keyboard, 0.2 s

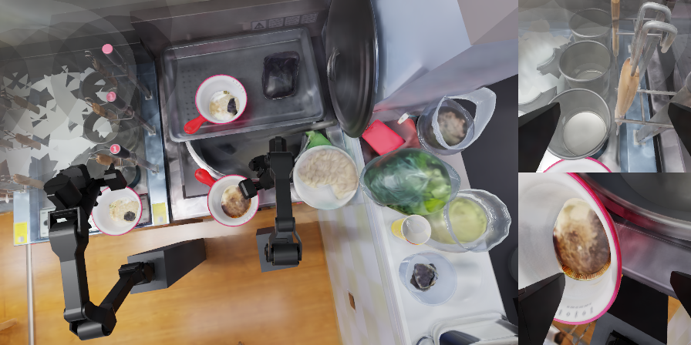R -2 1026 109, -37 90 -21, 83 43 37, 85. L -491 865 151, -15 64 75, 98 0 19, 85. Camera 1146, 0 99 16, 100 0 0

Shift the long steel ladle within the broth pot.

R> d3 r7 w1
